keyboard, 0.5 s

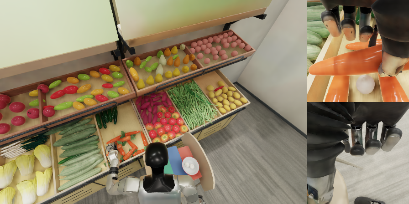R 284 1263 32, -55 80 25, -83 -56 -4, 72, tips -17 -65 142, -16 -158 135, 5 -90 99, 16 -92 90, 31 -99 81. L -355 1077 354, 10 99 4, -60 3 80, 40, tips -17 82 138, -17 135 134, -3 95 93, 11 100 86, 25 101 78. Camera 1411, -2 78 63, 100 3 0

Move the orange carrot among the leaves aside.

L> a1 x40
